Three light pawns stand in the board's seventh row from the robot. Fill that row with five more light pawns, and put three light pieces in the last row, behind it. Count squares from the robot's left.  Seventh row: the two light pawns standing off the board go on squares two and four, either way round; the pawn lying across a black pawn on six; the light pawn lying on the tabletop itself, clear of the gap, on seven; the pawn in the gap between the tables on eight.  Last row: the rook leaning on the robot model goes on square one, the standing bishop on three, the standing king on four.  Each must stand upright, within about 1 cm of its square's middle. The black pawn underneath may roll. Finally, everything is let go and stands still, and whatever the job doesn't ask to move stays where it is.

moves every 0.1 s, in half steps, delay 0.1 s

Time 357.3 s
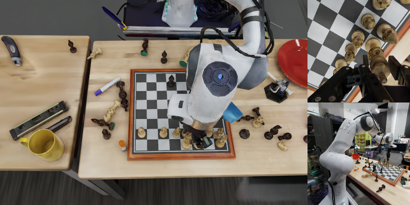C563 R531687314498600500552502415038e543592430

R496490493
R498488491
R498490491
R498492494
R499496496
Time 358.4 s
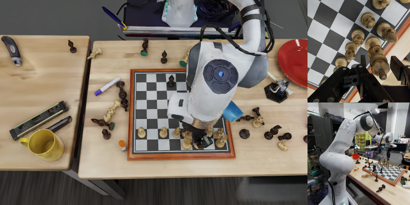C563 R531685313497600499552501415041e543591430

R500388506507500496500
R498366510512500492500
R480374522515498487500
R463394534517496486500
R437442559519494479500
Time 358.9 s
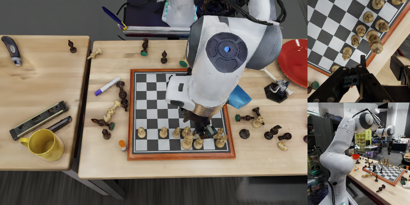C563 R528664315499600502553502415041e540588433

R420478578521492475500
R404516597522492471500
R396540609525490468500
R395556617524490467500
R396564619523490465500
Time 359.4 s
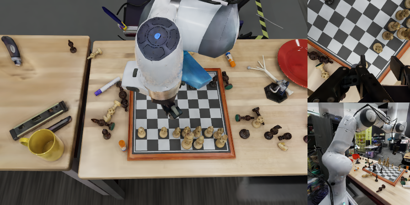C563 R507662330511598516556507418041e532586435

R401566618523492465500
R404564615522492463500
R403566611520492465500
R400568605520492465500
R398570602520492465500
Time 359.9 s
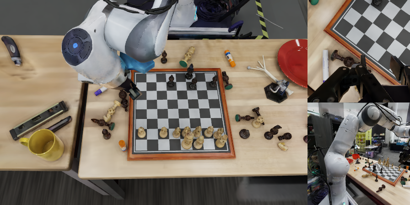C563 R483674354527591531562508422041e521588436

R395570599520492465500
R391566594520492465500
R385562590518494466500
R380558588520494468500
R376556589520492468500
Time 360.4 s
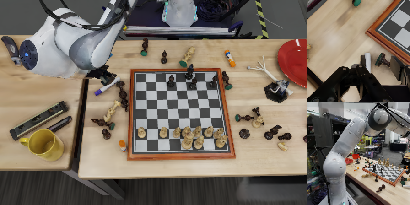C563 R461686377543579543566505425041e507597432

R378552588520492470500
R381548585518490472500
R396544575516490476500
R406540566514490480500
R430536551511492485500
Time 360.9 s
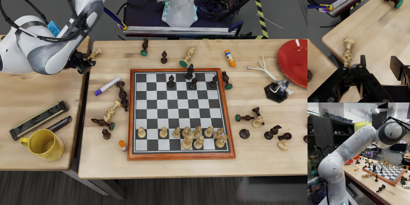C563 R439695397555565552568501426041e489615431

R447532542508492491500
R471526527503494495500
R487518516503494497500
R498508504
hold
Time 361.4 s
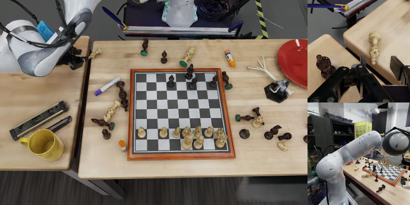C563 R431700406558561555569500427041e481625432

R502502496
R502504496
R502504496
R502504496
hold
hold
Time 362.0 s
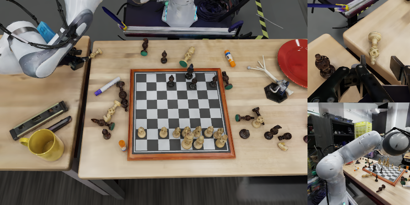C563 R431700405557561556570500429041e482625432

hold
R497498503
hold
hold
hold
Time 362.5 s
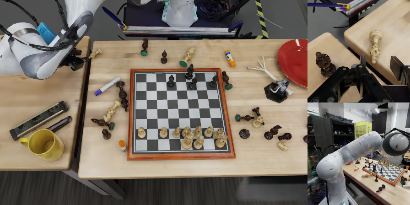C563 R431701406556561556570501429041e482626431

hold
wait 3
R507506505
R512512508
R521522519
R527528522497498500500
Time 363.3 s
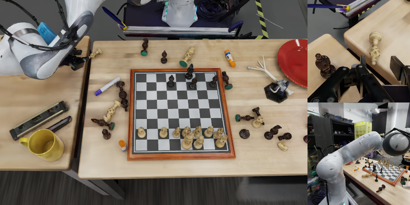C563 R431701406557560557570501429041e482626431

R529526525
R529516522
R528510521
R525506521
R522506520
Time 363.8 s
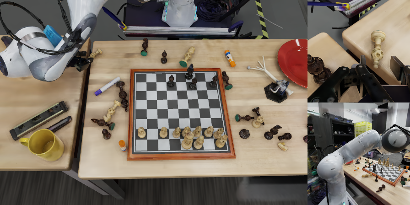C563 R434706409557559557571500430041e484622431

R522506520
R520506517
R520504514
R519504513
R515502511
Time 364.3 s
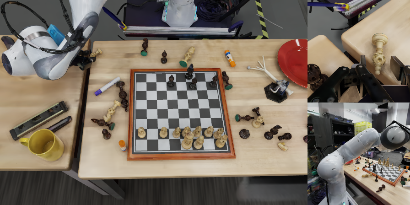C563 R437708411557559557571500429041e486619431

R512500508
R511500507
R510498505
R510498505
R507498505
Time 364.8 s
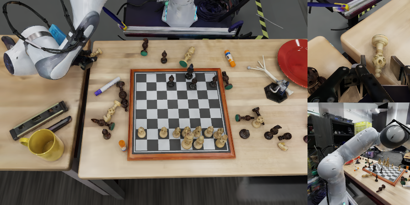C563 R437709412557559557571500430041e487617431

R510498505
R509500508
R509502508
R505504506
R503504503
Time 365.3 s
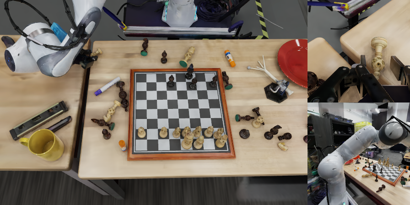C563 R438708412556561556571500430041e488614431

hold
hold
R497500497
R497500497
R497500497
R497500497
R497500497
R497500497
R497500497
R497500497
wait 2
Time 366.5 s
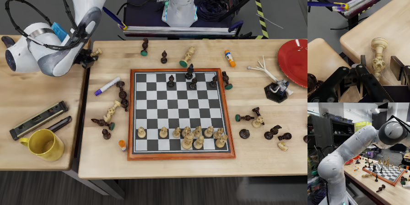C563 R438708413556561556571500430041e488614431

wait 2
R500504500
R498508501
R498506501
R498506501
R497504500502500499460
R497502500500500500460
R497502500500500500463
